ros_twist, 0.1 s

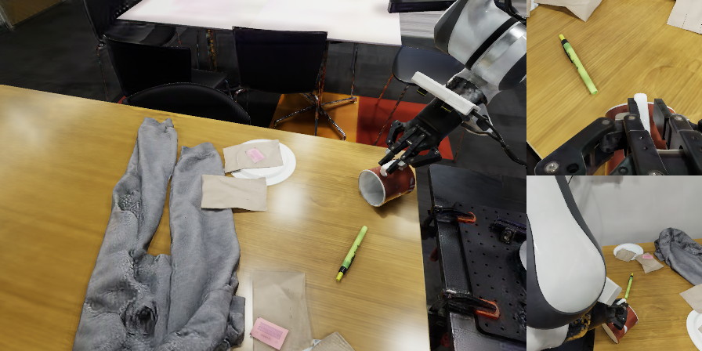R 332 -143 117, 58 50 -64, 65 -76 0, 21. Camera 475 416 605, 17 -68 -72, -97 -24 0

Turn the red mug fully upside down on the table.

twist: {linear: {x: 0.003, y: 0.012, z: 0.009}, angular: {x: 0.03, y: 0.00, z: -0.04}}
gripper: {position: 0.020}
